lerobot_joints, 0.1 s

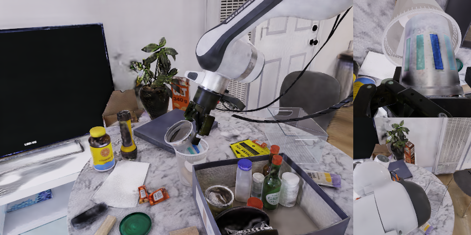R joints 6 37 -2 -97 40 140 -88, 709 123 177, 16 41 -90, -89 45 5, 87. Camera 258 600 572, 65 -62 -44, -70 -72 -3
{"j1.pos": 6.1, "j2.pos": 36.8, "j3.pos": -1.7, "j4.pos": -96.8, "j5.pos": 40.0, "j6.pos": 140.2, "j7.pos": -88.4, "grip.pos": 99}

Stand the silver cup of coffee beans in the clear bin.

{"j1.pos": 6.6, "j2.pos": 37.7, "j3.pos": -1.5, "j4.pos": -96.7, "j5.pos": 40.3, "j6.pos": 142.7, "j7.pos": -88.7, "grip.pos": 99}
